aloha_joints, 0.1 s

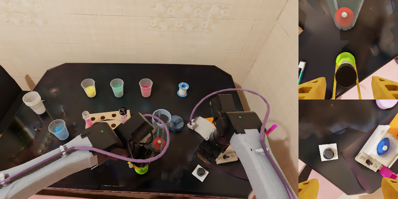R joints 6 74 69 -72 2 -44, 250 -227 175, 24 -1 -97, 75 -64 19, 68. L joints -50 78 68 -55 -5 -17, 217 18 173, 34 -26 -90, -53 -85 4, 49. Camera -61 -31 788, 64 4 -77, 7 -100 0
[-0.867, 1.357, 1.186, -0.962, -0.094, -0.296, 0.52, 0.113, 1.290, 1.209, -1.255, 0.032, -0.766, 0.73]

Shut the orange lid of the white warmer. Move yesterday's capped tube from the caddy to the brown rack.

[-0.864, 1.353, 1.183, -0.957, -0.101, -0.301, 0.51, -0.006, 1.395, 1.198, -1.147, -0.006, -0.654, 0.69]
